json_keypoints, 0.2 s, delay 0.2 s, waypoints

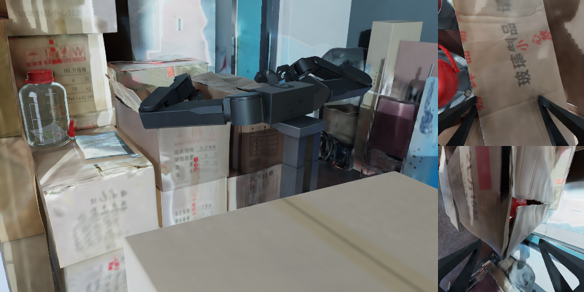R 261 -306 971, 78 0 -62, 62 -3 78, 99. L 500 84 880, 32 -42 -85, -44 -86 26, 99. Camera -959 1178 1343, 70 -62 -34, -66 -75 0
{"right": {"points": [167.5, -306.2, 1046.3, 224.0, -304.8, 924.8, 298.5, -307.9, 1018.1]}, "left": {"points": [461.8, 135.1, 981.8, 473.9, 33.0, 895.9, 526.3, 135.3, 864.3]}}

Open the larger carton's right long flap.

{"left": {"points": [456.6, 115.4, 1026.4, 469.0, 13.8, 940.0, 523.5, 115.6, 910.4]}}
